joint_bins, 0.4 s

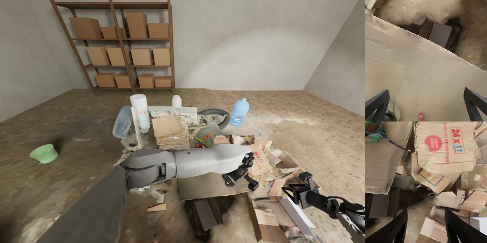R joints 36 -39 -26 117 -32 -39 21, 431 -463 118, 74 20 -64, 26 -97 0, 45. L joints 67 5 -91 -80 -21 22 83, 486 -210 93, 0 1 -100, -57 82 1, 89. Torso joints -625. Base. Camera 153 61 727, 81 1 -58, 1 -100 0

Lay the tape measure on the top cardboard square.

128 128 128 128 128 128 128 129 128 128 128 128 128 128 128 252 128 144 128 128
